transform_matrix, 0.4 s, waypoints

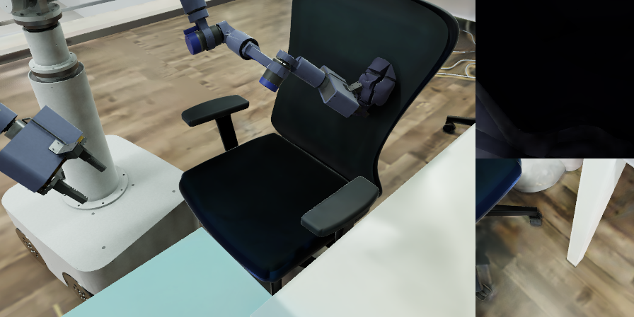R 366 -262 859, 60 35 -72, 50 -86 1, 81. L 644 435 779, 63 53 -57, 64 -77 -1, 43. Camera 906 -510 1353, -46 62 -64, 80 60 0
right matrix: 0.619 0.503 0.603 0.366 0.365 -0.864 0.345 -0.262 0.695 0.006 -0.719 0.859; gripper: 0.081
left matrix: 0.444 0.641 0.626 0.644 0.358 -0.768 0.531 0.435 0.821 -0.011 -0.570 0.779; gripper: 0.043

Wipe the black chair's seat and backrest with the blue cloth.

right matrix: 0.620 0.488 0.614 0.369 0.353 -0.873 0.337 -0.279 0.700 0.008 -0.714 0.863; gripper: 0.082
left matrix: 0.434 0.658 0.616 0.638 0.372 -0.753 0.543 0.430 0.821 -0.006 -0.571 0.790; gripper: 0.030
